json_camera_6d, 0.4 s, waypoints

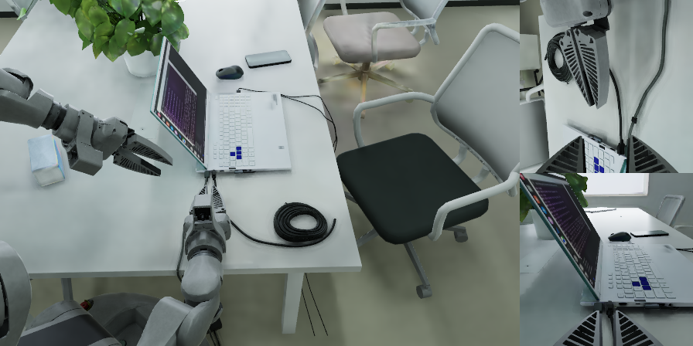R -123 45 1030, -6 -52 85, 100 -4 5, 11. L -230 -18 976, 70 37 61, -70 51 49, 39. Camera 869, 0 -68 -73
{"right": {"position": [-0.123, 0.045, 1.030], "rotation": [-0.012, -0.855, -0.518, 0.998, -0.043, 0.047], "gripper": 0.011}, "left": {"position": [-0.230, -0.018, 0.976], "rotation": [0.133, 0.776, -0.617, -0.705, 0.511, 0.491], "gripper": 0.039}}

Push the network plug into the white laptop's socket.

{"right": {"position": [-0.120, 0.049, 1.029], "rotation": [-0.007, -0.859, -0.512, 0.998, -0.035, 0.045], "gripper": 0.010}, "left": {"position": [-0.230, -0.018, 0.976], "rotation": [0.133, 0.775, -0.618, -0.705, 0.512, 0.491], "gripper": 0.040}}
